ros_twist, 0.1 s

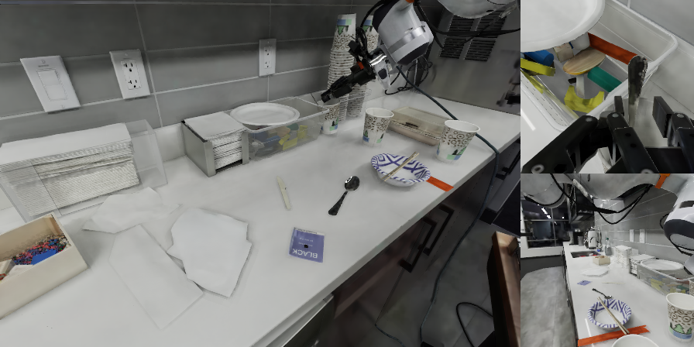R 691 -399 137, 72 34 -61, 42 -91 -1, 34. Camera 395 498 405, 45 -70 -55, -84 -54 0

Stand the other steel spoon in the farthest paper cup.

twist: {linear: {x: -0.018, y: -0.009, z: 0.017}, angular: {x: 0.00, y: 0.00, z: 0.00}}
gripper: {position: 0.034}
